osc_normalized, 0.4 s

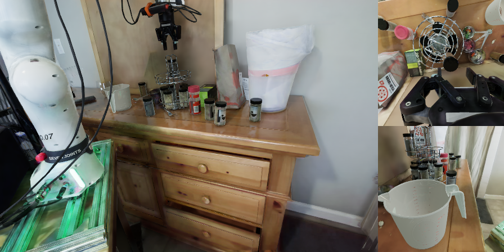R 456 381 286, -1 -1 -100, -61 79 0, 59. Camera 216 -591 348, 26 85 -45, 94 -33 -9

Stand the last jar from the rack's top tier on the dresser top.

[0.007, 0.006, -0.197, 0.000, 0.000, 0.000, -0.36]
